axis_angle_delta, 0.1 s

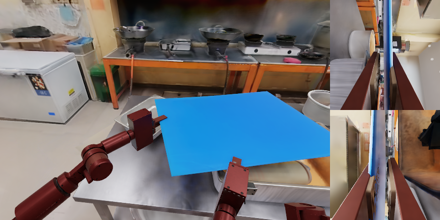R 507 -207 227, 88 -48 -2, -2 1 -100, 6. L 723 4 222, 63 -78 -2, 3 -1 100, 6. Base. Camera 223 -1 614, 82 0 -57, -1 -100 -1

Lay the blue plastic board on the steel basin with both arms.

right position: -2.5 -3.2 -0.2; rotation: -0.02 0.04 -1.00 3.7; gripper: 0.0
left position: -0.9 -4.9 -0.3; rotation: -0.04 0.01 -1.00 3.6; gripper: 0.0
base: 0.0 0.0 0.0
